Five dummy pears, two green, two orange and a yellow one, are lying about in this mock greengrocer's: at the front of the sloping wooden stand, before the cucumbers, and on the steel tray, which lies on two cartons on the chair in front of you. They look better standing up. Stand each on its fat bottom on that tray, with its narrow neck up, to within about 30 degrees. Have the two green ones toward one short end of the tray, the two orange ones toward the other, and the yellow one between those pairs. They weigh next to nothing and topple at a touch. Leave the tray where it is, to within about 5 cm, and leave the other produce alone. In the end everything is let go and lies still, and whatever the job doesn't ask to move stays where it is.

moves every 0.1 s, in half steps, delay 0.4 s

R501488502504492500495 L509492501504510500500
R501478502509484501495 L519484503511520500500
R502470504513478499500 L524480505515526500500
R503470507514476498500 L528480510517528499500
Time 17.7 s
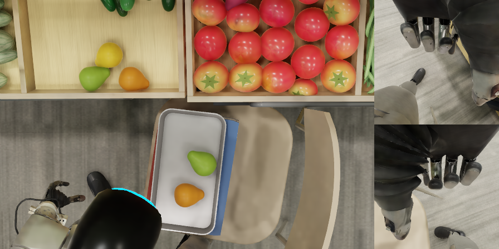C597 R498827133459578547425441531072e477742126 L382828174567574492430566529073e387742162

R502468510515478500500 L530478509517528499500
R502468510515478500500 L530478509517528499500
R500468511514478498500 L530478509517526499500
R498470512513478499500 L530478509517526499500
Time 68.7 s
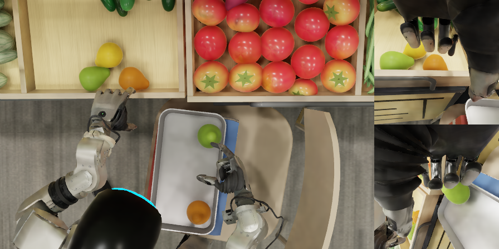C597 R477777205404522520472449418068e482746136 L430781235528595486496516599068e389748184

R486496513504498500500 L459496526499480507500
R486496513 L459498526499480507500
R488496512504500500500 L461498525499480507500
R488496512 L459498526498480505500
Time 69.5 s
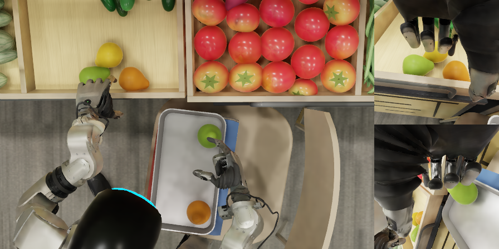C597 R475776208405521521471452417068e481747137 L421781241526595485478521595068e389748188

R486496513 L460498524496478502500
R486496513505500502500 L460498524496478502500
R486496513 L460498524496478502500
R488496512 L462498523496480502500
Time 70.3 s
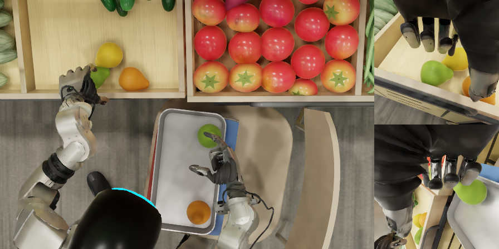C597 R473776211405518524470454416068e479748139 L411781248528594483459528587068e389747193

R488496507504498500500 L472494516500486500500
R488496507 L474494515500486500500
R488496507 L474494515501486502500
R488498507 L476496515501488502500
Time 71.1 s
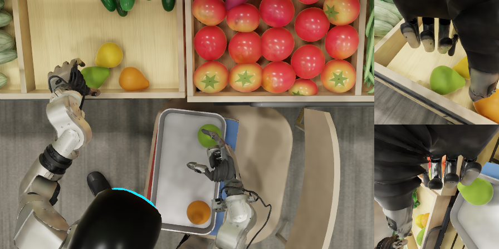C597 R471775212405518524470456415068e479748139 L405782251532593483448532579068e390747196

R490498507 L481494510501492502500
R490498507 L482492510501492502500
R490498507 L482492510503492501500
R491498504503498501500 L483494512503492501500
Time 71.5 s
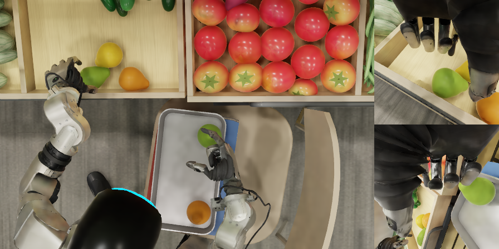C597 R471775213405518524470457415068e478749140 L404782252533593483446533577068e390746197

R494498502 L483494512503492501500
R497498503 L482494510501492502500
R497498503 L482494510503492501500
L482494510503492501500
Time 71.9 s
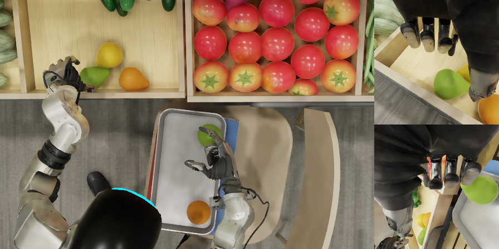C597 R470775213404517524471457415068e478749140 L403782253534593483444534575068e390746198

L483492512503492501500
R501500502 L483494512501494502500
R499500503 L483494512501494502500
L482494510503492501500
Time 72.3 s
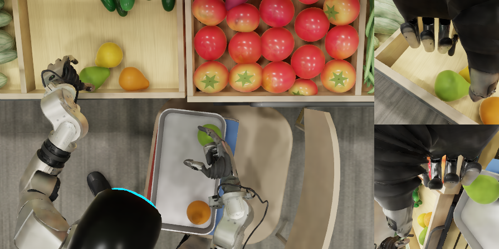C597 R470775214404517524471458414068e478749141 L402782253535592483442535574068e390746199

R498500501500502500500 L482492510503492501500
L484492509503494501500
L486494508
L488492507
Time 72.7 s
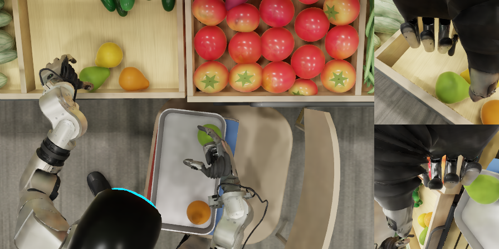C597 R469775214404517524471458414068e478749141 L401783254535592483441536572068e390746199

L488492507503496503500
L489492509503496503500
L491494508
L493496505
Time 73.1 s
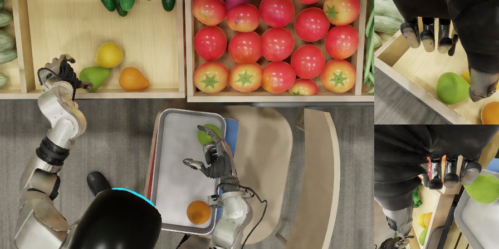C597 R469775214404517524471458414068e478749141 L400783254536592483440537572068e390746199

L494498502
hold
hold
hold
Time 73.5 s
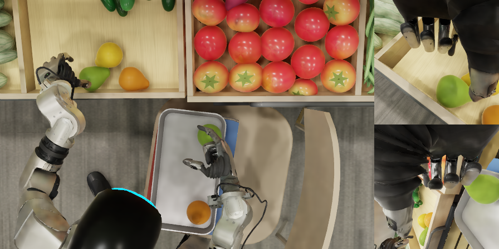C597 R469775214404517524471458414068e478749141 L399782255536592484439536571068e390745200

hold
L498510496
L495522493
L493532490
L496536486
L497530488
L502530488
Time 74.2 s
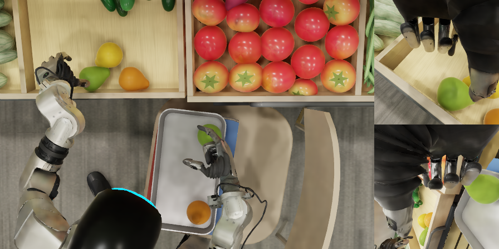C597 R469775214404517525471458414068e478749141 L398782255535593486438534571068e390746199

L504532490
L507532491
L509532490
L513534490
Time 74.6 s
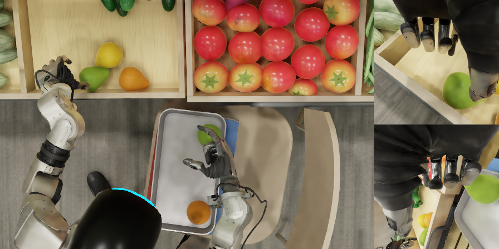C597 R469775214404517525471458414068e478749141 L397787253534593486438534571068e391747197

L516532491
L517532493499502498496
L517532493
L515524494
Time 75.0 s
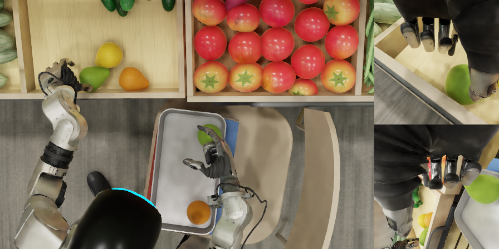C597 R469775214404517525471458414068e478749141 L397792252534593486438534571068e393748195

L512516493497502497495
L511510491496500495495
L509508490496500495493
L507508491497500497493
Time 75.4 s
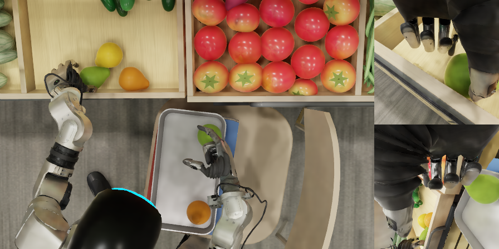C597 R469775214404517525471458414068e478749141 L399797252533593487438532571068e395749194

L508506492497502497493
L504506494497500499493
L502504495498500501493
L499504494498500501493
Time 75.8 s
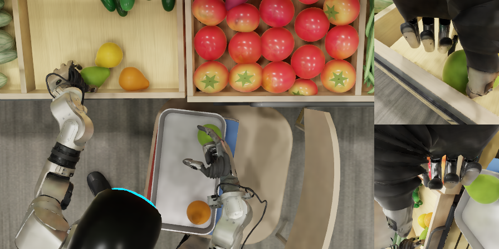C597 R469775214404517525471458414068e478749141 L400798252535593487438533571061e396750195

L499504494498500501493
L500504496498500501495
L500504496498500501507
R500498500504496498500 L501492493498502501500
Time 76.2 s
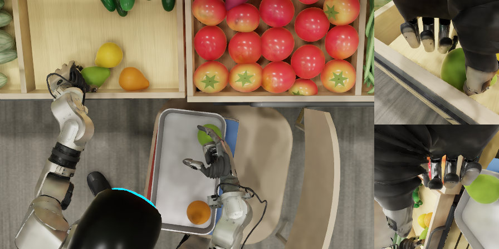C597 R469775214404517525471458414068e478749141 L401798252535592486439534572055e396750194

R501496502507492497500 L501480493500504500500
R499494503510488493500 L504470494500506500500
R499492503510488493500 L507468495501506497500
R499492503510490493500 L507468495501506497500
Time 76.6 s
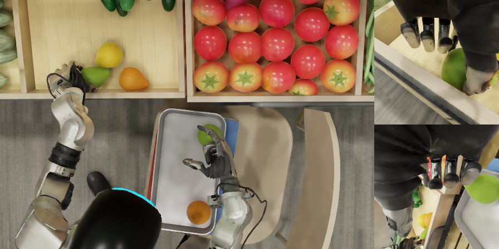C597 R469775214404517524471458414068e478749141 L401798252535593486439534572055e396749194

R499492503511490495500 L508468494505514496500
R499492503511490495500 L512468493507522495500
R499492503510490493500 L517468493508526494500
R499492503510488493500 L522468491509528490500
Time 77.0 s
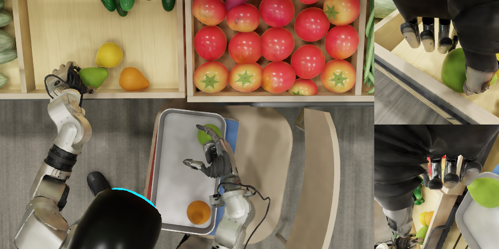C597 R469774214404519520474464410068e480749141 L400793251535593486441534573054e393749193

R501494502510488493500 L524468490509528490500
R501494502508490494500 L522468491509526490500
R501492502509490496500 L525468492508526488500
R500492504511490495500 L523472488508524488500
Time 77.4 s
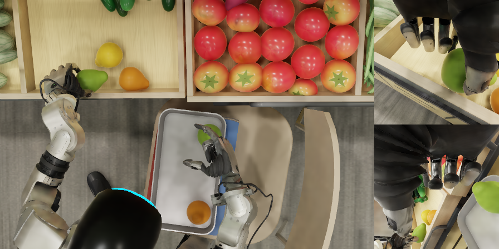C597 R469773215404522515478470407068e481749142 L401788249535593485450532580054e389748191

R502492504510490493500 L525472487507524486500
R502492504510490493500 L525474487505522487500
R502492504510488493500 L527474486505520485500
R501492502510488493500 L526476485505518485500
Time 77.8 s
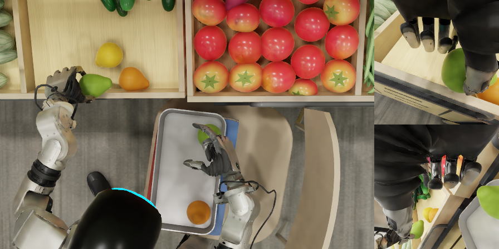C597 R469772215404525510484476404068e483749143 L404784247537591483464531588054e385746187

R501492502510490493500 L525478483503518486500
R502492504510490493500 L528482484502516484500
R502492504510490493500 L529484481500516485500
R503494503510490493500 L529486481499514483500
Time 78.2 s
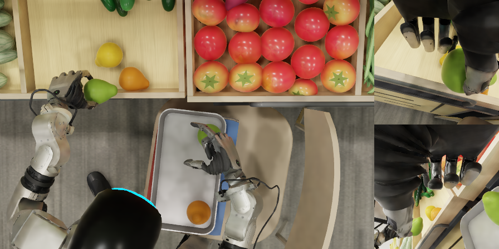C597 R469771215404528506488481403068e485749145 L407781245541589481476531592054e383745184

R503494503510490493500 L528486479499514483500
R503494503510490493500 L526486480497512484500
R502492504510490493500 L529488481497510484500
R502492504510490493500 L531490480495510483500
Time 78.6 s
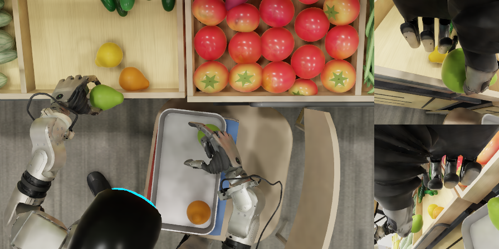C597 R469770216405532501495488401068e487749146 L412779241547585476489532594054e382744182

R503492503510490493500 L532492478495510483500
R503494503509488492500 L529492477495510483500
R503494503510490493500 L529492477495508483500
R504494505510490493500 L530492479494508481500
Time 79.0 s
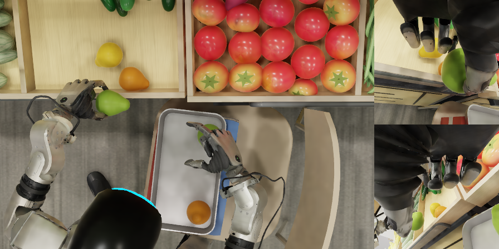C597 R469769216407536497501494400068e489748148 L416777239552581472497534594054e382744180

R504494505510490493500 L532494478492506482500
R506492504509490492500 L532496478492506482500
R505492502509490492500 L531498476490506481500
R504492505509490492500 L531498476490508481500
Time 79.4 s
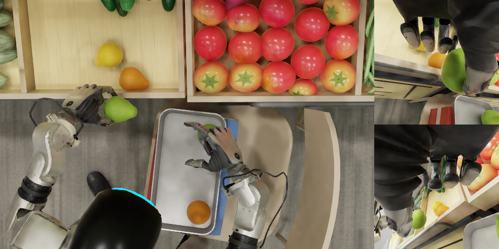C597 R468768216409540493507499400068e491748150 L421777235558575467505537593054e383745179

R504492505510490493500 L532498478490506481500
R504494505510490493500 L534498477490506481500
R506492504512490493500 L536496478489506479500
R506492504512492493500 L534496479489506479500
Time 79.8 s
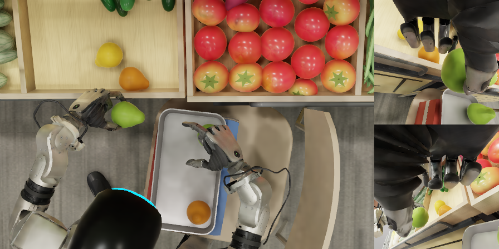C597 R468767217411544489514504401068e492748152 L425777232564567463511540591054e384745178

R506492504510492493500 L536496478489504479500
R505492507510492493500 L536498478489504479500
R505492507509490492500 L537496480488504477500
R506492504509490492500 L535496481490504476500
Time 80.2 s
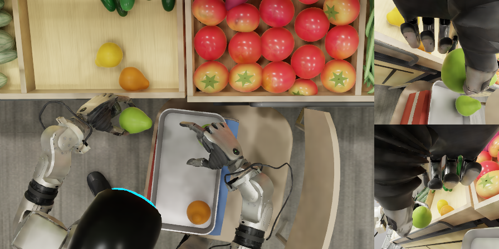C597 R468766217414548486521509403068e494747154 L430777229569558458517544588054e386746177

R506492504510492493500 L536494483490504476500
R507492506510492493500 L534494483491504478500
R507492506510492493500 L532494484489504479500
R507492506508494494500 L531494485490502481500
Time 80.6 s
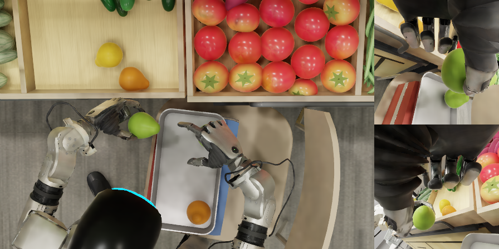C597 R468766217417553484527513405068e495747156 L435778227575548454523547585054e388747176

R507492506507494495500 L529494486492502482500
R507492506507496495500 L523494488494502485500
R507492506507496497500 L522492491494502485500
R507492506507498497500 L522492491494502485500
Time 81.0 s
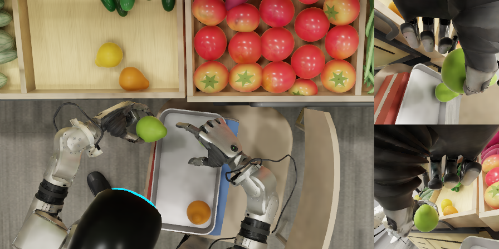C597 R468765217419556482533517407068e496746158 L440778225579537451528549582054e390748176

R508492508507498497500 L524492490493504483500
R508492508506498498500 L522492491494504485500
R508492508506498498500 L520490491494502485500
R508492508506498498500 L519492490495502487500
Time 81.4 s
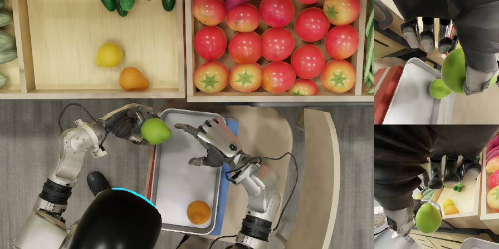C597 R468764217421559480537519409068e497746160 L443778224581530450531550580054e392749176

R508492508506498498500 L518492490496502486500
R508494508 L518490490497502488500
R509494505 L517490493497502488500
R509494505504500498500 L517490493498502490500
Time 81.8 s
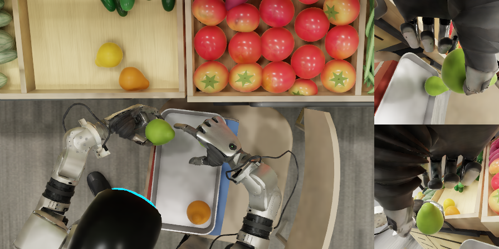C597 R468764218423560480539520410068e497745161 L445778223583524449534551579054e393749176

R507492506506500498500 L515490494498502490500
R505492507 L515490494498502490500
R504494505504500498500 L515490494495502489500
R503496503 L515490494495502489500
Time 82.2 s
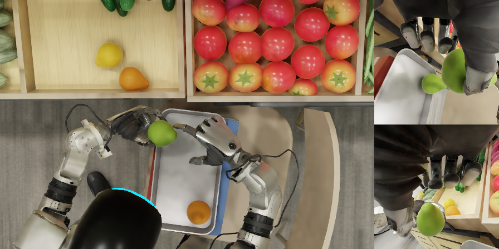C597 R468764218424561479541521411068e498745161 L447778222583520449536551578054e394750176

R503496501504498498500 L514490492498502490500
L514490492498502490500
R501498502502498499500 L516490491498504490500
L514492492496504491500
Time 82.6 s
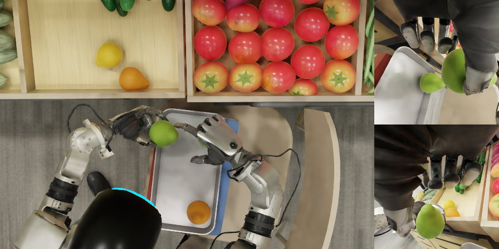C597 R469763218424562480541522412068e498745162 L448778222584517449537551577054e395750176

R500500500501498497500 L515490494497502488500
L515490494497502488500
R497500499501496497500 L515490494498502490500
L512490493499502492500
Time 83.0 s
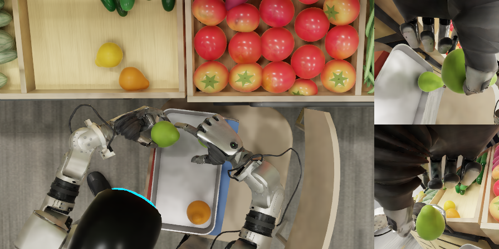C597 R469763219425563480542523412068e498745162 L448778222584515448538551577054e395750176

L510490493499502494500
L510490493499502494500
L508490494499502494500
L508490494498502494500
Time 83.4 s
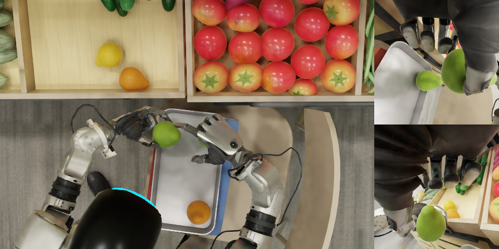C597 R469762219425564480543524413068e499744163 L449778222585512448539551576054e396750176

L507492495
L504494498
hold
hold
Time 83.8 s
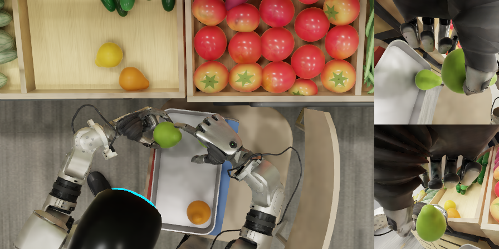C597 R469763219426564480544523413068e499744163 L450778222585511448540551576054e396750176

hold
hold
R493506505498506505495
R484514509494512511495
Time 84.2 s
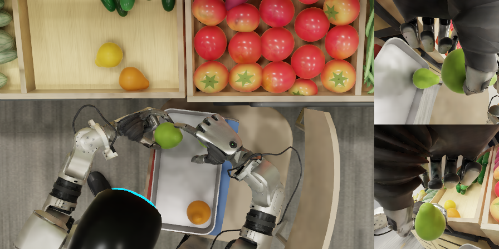C597 R469763219426564480544523413068e499744163 L451777221585510448541551576054e396750176

R479520513490516517500
R484520513491516515500
R482520510492514512495
R479522507493510509495
R484518503496506506493
